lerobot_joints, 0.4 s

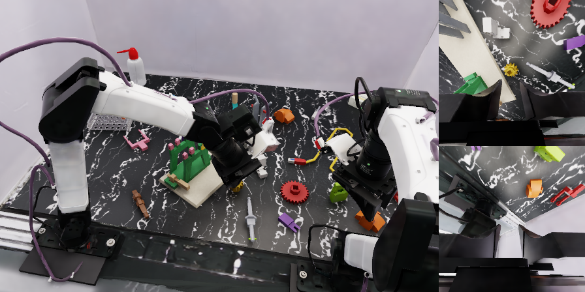R joints 0 55 55 -87 1 -50, 104 -336 158, 5 -3 -100, 76 -64 6, 45. L joints -62 102 69 -30 -11 -2, 210 -31 72, 40 -33 -86, -81 -56 -16, 44. Camera -351 -97 716, 71 13 -69, 18 -98 0
{"right_j1.pos": -0.3, "right_j2.pos": 55.1, "right_j3.pos": 54.9, "right_j4.pos": -87.4, "right_j5.pos": 0.9, "right_j6.pos": -50.4, "right_grip.pos": 50, "left_j1.pos": -61.6, "left_j2.pos": 101.9, "left_j3.pos": 69.3, "left_j4.pos": -29.7, "left_j5.pos": -11.2, "left_j6.pos": -1.9, "left_grip.pos": 49}

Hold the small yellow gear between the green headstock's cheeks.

{"right_j1.pos": -0.3, "right_j2.pos": 55.1, "right_j3.pos": 54.9, "right_j4.pos": -87.4, "right_j5.pos": 0.9, "right_j6.pos": -50.4, "right_grip.pos": 50, "left_j1.pos": -67.8, "left_j2.pos": 96.0, "left_j3.pos": 54.6, "left_j4.pos": -8.7, "left_j5.pos": -29.5, "left_j6.pos": -20.6, "left_grip.pos": 49}
